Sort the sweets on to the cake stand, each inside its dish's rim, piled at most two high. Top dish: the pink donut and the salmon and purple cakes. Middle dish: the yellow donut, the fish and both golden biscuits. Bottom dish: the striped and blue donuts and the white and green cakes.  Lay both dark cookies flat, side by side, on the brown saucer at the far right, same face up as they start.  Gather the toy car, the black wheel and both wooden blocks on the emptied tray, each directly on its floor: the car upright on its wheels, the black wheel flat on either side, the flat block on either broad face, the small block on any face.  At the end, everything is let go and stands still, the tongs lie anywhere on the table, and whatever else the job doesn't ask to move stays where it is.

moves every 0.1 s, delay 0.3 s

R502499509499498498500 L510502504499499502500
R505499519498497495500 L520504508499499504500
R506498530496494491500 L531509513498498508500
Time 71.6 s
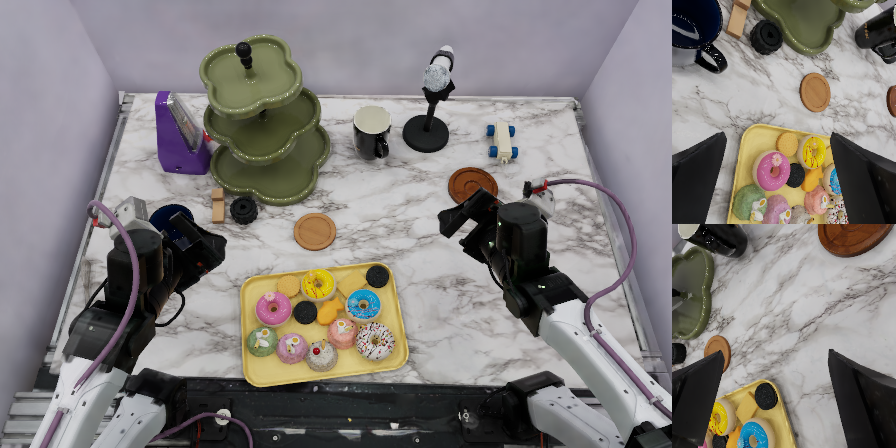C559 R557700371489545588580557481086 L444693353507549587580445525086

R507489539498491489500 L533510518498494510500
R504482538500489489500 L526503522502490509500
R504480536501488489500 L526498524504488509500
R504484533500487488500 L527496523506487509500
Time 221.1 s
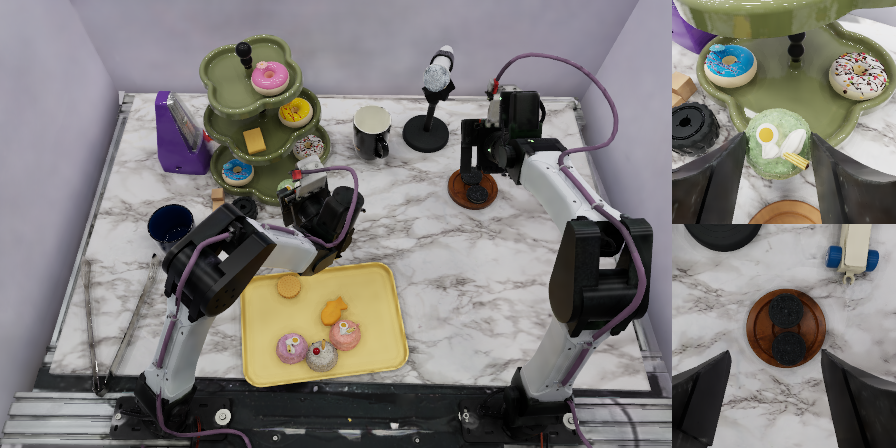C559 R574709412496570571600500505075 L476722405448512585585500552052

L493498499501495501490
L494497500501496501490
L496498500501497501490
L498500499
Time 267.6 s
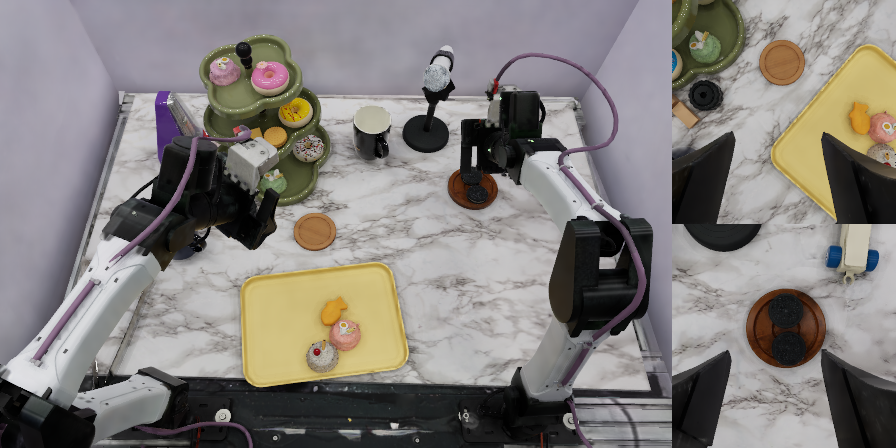C559 R574709412496570571600500505075 L471685362552563558575500434072

L511514483504493497500
L511512486505492497500
L512514486505492497500
L517521479504493497500
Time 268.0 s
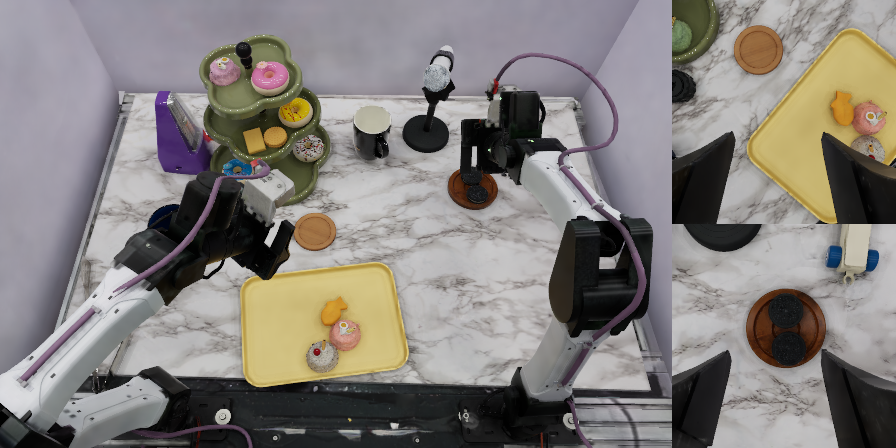C559 R574709412496570571600500505075 L476691353552563558574500433072

L511516485504493497500
L510515488504491496500
L511515488505490495500
L516521481504491495500
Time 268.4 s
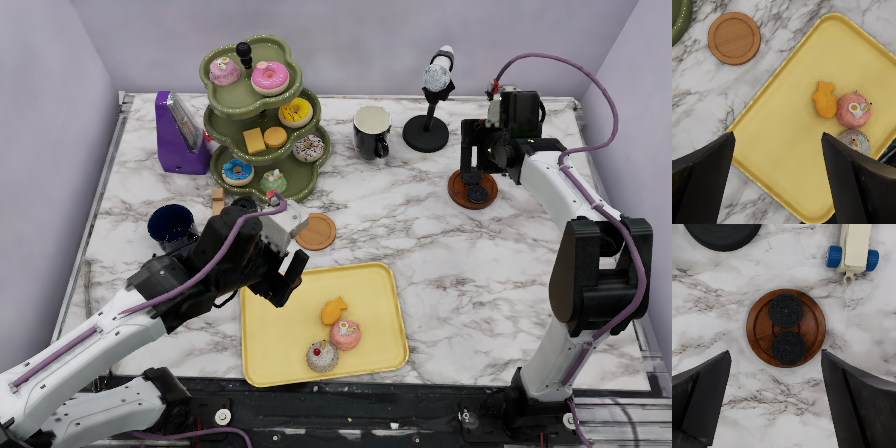C559 R574709412496570571600500505075 L481698344552564557573501432072

L512516487504492496500
L511516489504490495500
L512517490505490495500
L516525482504491495500
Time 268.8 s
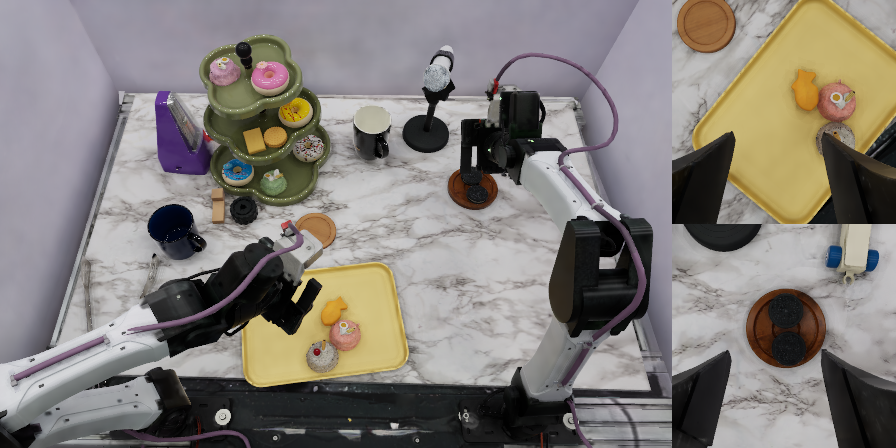C559 R574709412496570571600500505075 L485704338552564557573502432072

L512520488503491496500
L510517492503490495500
L509513495504490494500
L510514493504491494500
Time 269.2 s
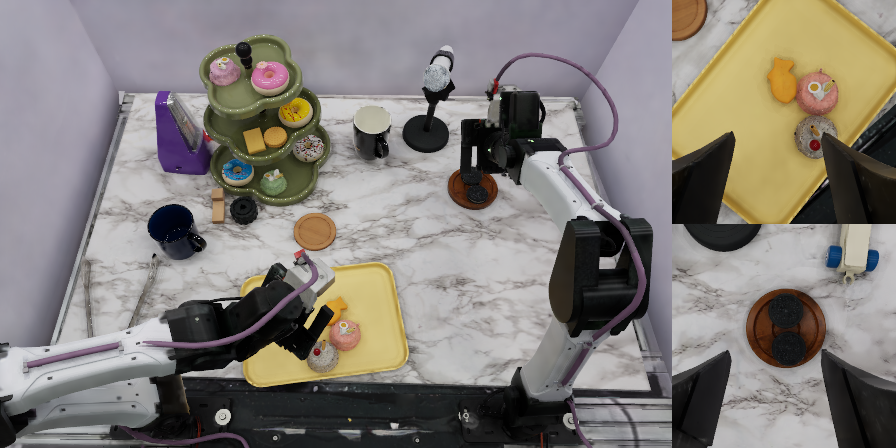C559 R574709412496570571600500505075 L489711330552563558573502432072

L508515493504492495500
L506510498504492495500
L504507500504492494500
L503505501504492495500
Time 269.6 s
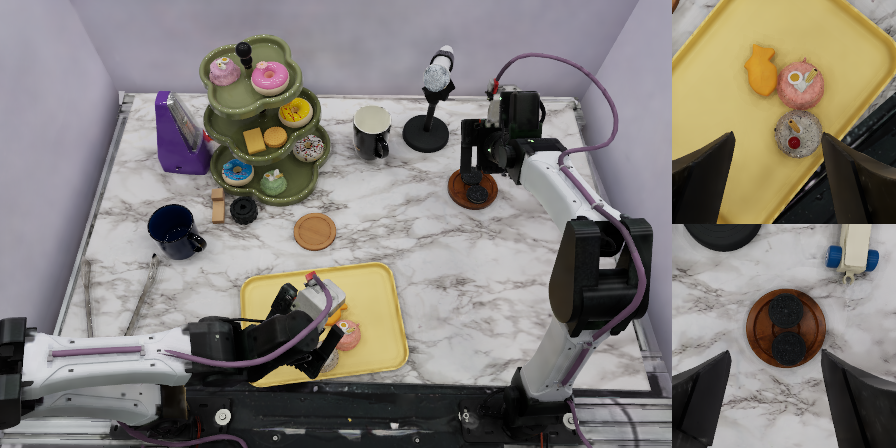C559 R574709412496570571600500505075 L493717325551564558574502433072

L502506501504493495500
L501506501503494496500
L500506501503494496500
L501506501503494496500
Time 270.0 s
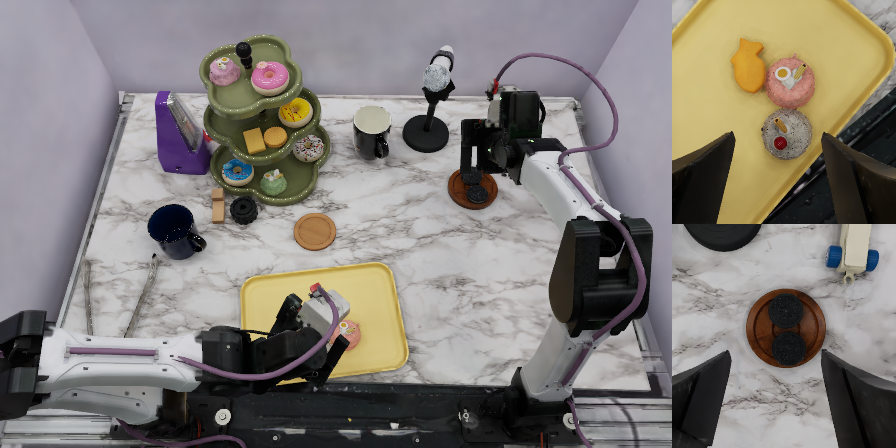C559 R574709412496570571600500505075 L495720322550563560576502434072

L501506501504494497500
L499504502504494497500
L498502504504494497500
L497499506503494496500
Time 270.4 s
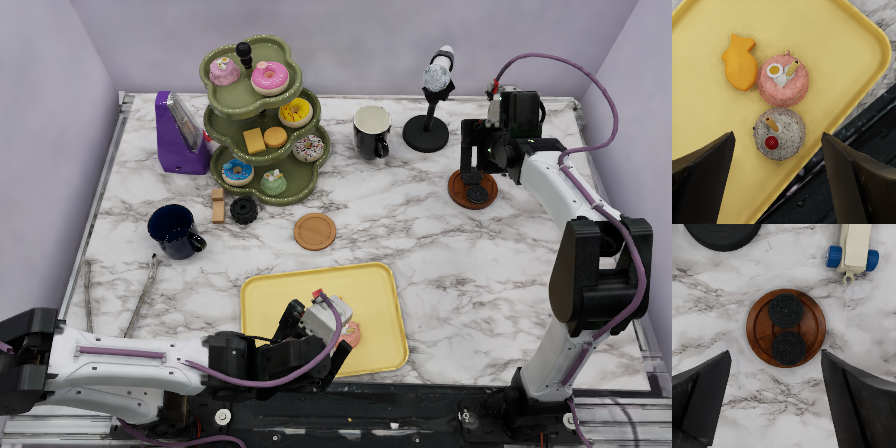C559 R574709412496570571600500505075 L496722321551562560576501435072

L496499506503495497500
L496500506503495497500
L496500506503495497500
L496500505503495498500
